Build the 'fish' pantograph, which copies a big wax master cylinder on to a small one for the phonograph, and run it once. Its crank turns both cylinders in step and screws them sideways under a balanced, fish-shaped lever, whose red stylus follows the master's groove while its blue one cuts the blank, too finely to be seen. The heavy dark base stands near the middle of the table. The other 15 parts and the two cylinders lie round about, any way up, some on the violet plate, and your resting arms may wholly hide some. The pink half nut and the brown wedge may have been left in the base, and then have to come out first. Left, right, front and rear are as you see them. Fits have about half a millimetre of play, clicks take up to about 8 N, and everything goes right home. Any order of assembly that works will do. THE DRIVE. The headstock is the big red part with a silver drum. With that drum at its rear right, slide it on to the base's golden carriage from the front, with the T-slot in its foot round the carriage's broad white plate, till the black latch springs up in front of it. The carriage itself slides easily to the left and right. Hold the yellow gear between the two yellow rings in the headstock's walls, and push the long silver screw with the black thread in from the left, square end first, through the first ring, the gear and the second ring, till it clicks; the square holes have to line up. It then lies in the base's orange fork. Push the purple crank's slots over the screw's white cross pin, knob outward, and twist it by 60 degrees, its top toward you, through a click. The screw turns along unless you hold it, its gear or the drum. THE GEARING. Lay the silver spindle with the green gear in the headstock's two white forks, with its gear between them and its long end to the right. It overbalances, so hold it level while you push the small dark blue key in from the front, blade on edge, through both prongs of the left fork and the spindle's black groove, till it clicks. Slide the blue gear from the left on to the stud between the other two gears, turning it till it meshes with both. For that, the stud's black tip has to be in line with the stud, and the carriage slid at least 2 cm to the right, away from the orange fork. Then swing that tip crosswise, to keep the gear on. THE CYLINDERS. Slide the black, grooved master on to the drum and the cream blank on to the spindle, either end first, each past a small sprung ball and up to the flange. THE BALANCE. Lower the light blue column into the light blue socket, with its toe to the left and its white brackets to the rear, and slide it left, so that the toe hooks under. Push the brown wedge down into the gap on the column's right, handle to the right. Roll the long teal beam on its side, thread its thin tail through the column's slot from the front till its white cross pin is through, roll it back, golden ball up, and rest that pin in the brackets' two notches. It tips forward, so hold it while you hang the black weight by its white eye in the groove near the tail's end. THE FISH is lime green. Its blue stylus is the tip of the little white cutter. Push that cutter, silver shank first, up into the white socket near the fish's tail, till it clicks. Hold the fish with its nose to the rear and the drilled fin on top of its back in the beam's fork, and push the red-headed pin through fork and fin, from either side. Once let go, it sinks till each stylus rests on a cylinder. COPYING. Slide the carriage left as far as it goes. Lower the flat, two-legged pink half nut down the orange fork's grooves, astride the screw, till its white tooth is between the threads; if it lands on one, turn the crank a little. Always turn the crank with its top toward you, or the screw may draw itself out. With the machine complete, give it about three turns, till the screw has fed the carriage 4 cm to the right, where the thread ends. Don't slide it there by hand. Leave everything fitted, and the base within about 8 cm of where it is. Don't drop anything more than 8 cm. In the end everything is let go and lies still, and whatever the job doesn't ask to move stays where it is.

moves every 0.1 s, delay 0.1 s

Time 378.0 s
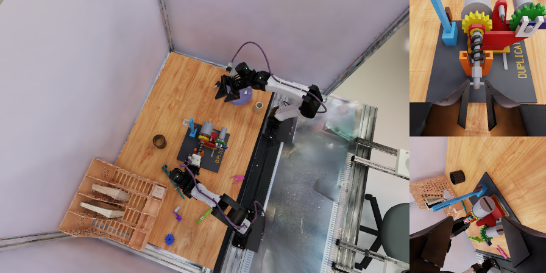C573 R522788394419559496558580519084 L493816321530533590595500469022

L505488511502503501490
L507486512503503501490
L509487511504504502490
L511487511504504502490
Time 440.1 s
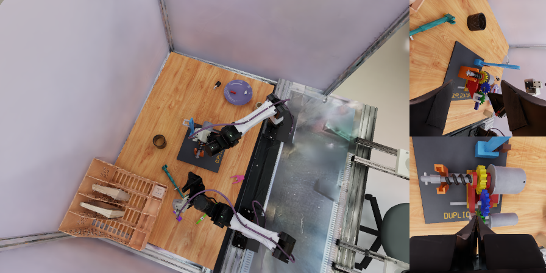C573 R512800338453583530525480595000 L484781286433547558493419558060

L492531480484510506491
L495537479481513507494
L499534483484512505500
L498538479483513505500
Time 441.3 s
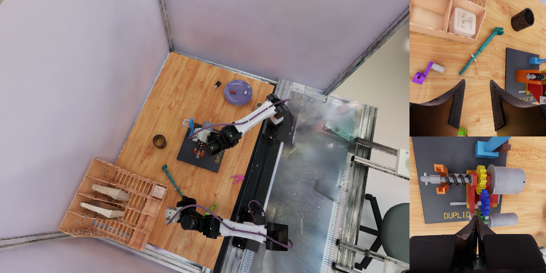C573 R512800338453583530525480595000 L474800264433555550526453585038

L501535480485516506500
L500535480484518507500
L500539475483520509500
L501540474484520508500
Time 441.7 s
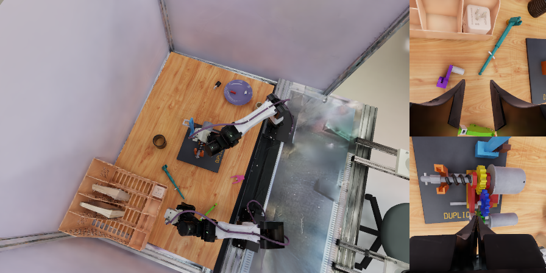C573 R512800338453583530525480595000 L471807256434557549538469587038

L504533482487518507500
L505526488489518507500
L506522492492516506500
L507522492493514504500
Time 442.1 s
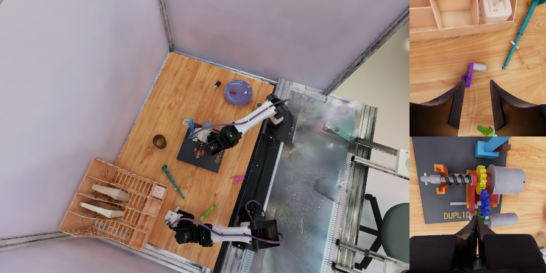C573 R512800338453583530525480595000 L469814248435559548551486585038

L508522494495512502500
L510519499498510500500
L511517501499509499500
L512517502499508499500
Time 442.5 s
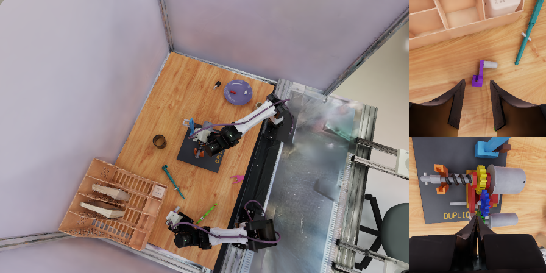C573 R512800338453583530525480595000 L468817244436559549558496581038

L512518501499508499500
L512520500499507498500
L512520499500507498500
L513518502501506497500
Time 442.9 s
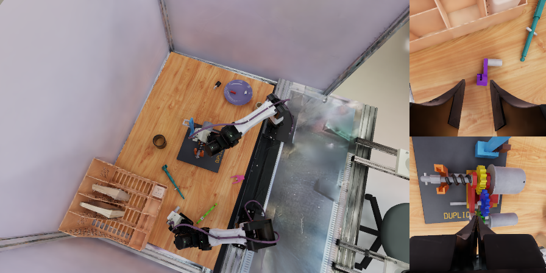C573 R512800338453583530525480595000 L467818242436559548561501579038

L513515505502505497500
L513513508503505496500
L513513508504504495500
L514513508504504495500
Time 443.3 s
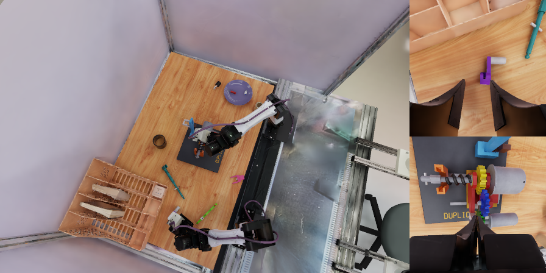C573 R512800338453583530525480595000 L467819241435559548562504578038

L514513508504504495500
L513512507503503495500
L509508505502502496500
L505504502
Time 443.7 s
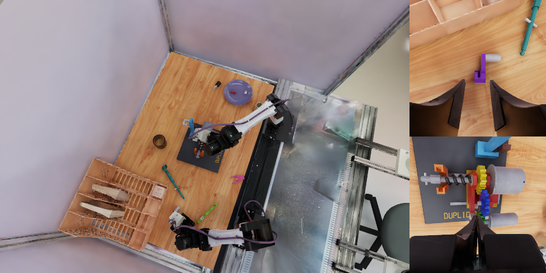C573 R512800338453583530525480595000 L470822242438560551564501576038

L504502501
L503502501
L502502500
hold
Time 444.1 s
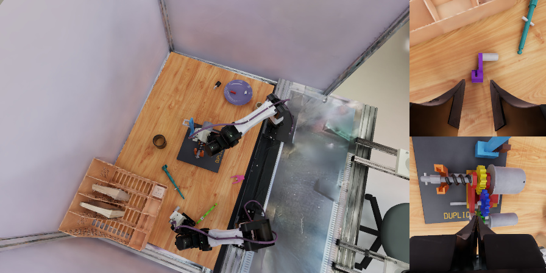C573 R512800338453583530525480595000 L471822243440560553565499576038

hold
hold
hold
hold
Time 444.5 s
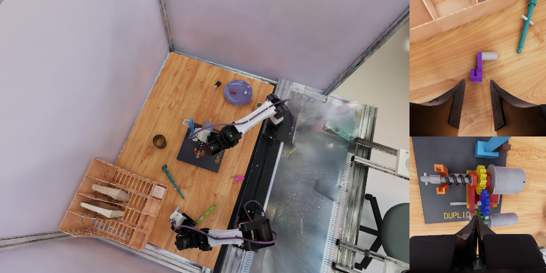C573 R512800338453583530525480595000 L471823243440560553565498576038

L497508501
L496514502500499501500
L495518502
L493516502500498502500
L489509503499498504500
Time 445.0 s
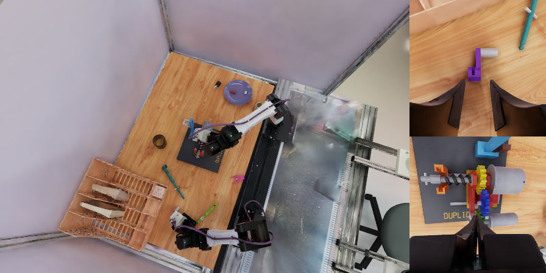C573 R512800338453583530525480595000 L472828243442562553565496576038

L488505503499498505500
L490502502499498504500
L490503501499497504500
L490504501499497503500
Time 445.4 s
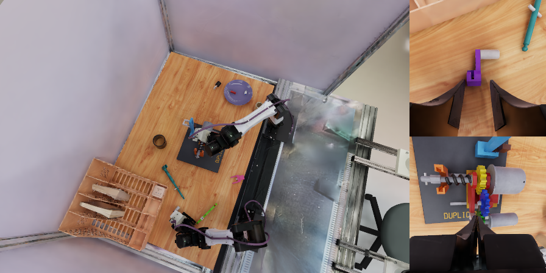C573 R512800338453583530525480595000 L471831244441561554565496576038

L491506502499497503500
L492506501498498502500
L492502500498498502500
L494501500498497502500
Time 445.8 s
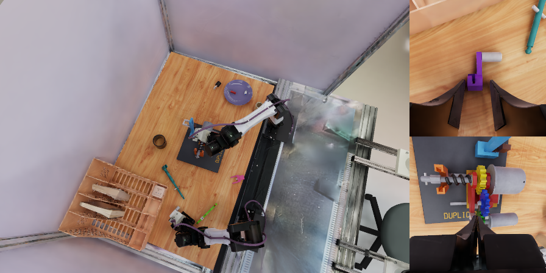C573 R512800338453583530525480595000 L469832245441560554565497576038

L496501499499497501500
L496501499499497501500
L497501499
L497501499
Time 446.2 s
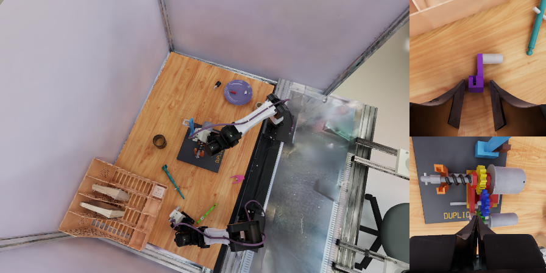C573 R512800338453583530525480595000 L469832245440560553565498576038

L498501499
hold
hold
hold
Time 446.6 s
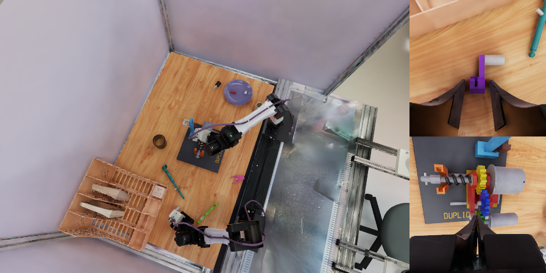C573 R512800338453583530525480595000 L468833245438559552564499577038

hold
L501501500500500499463
L501501500500501499463
L501501501500501499476
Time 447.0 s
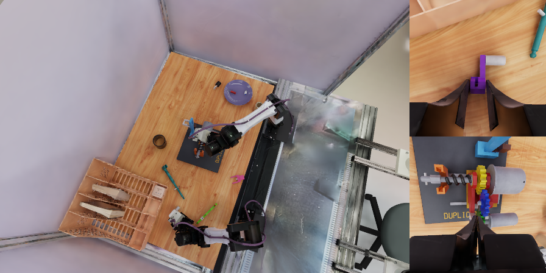C573 R512800338453583530525480595000 L468833245438559551563499577024

L501501501500501499480
L501501500500501499480
L501501500500501499480
L501494501
L501487500
L501474500
L501461500
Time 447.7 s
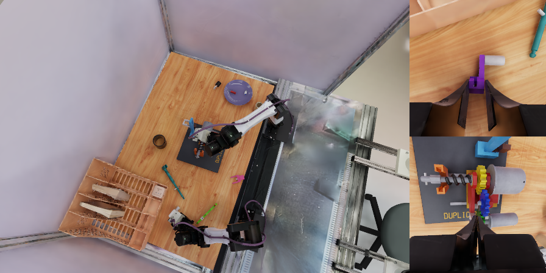C573 R512800338453583530525480595000 L468833245439561551563498577022

L498462500
L493467499499501505490
L493480499499501505490
L494486499499501504490
